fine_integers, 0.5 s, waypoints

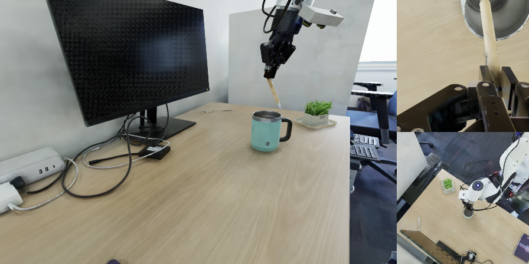R 594 37 234, 26 5 -97, -4 100 5, 14. Camera 186 539 302, 80 -46 -38, -52 -85 -5
59426,3675,23449,-419,28808,742,1416

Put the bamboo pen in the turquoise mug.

60430,5737,24529,-1236,27467,483,0
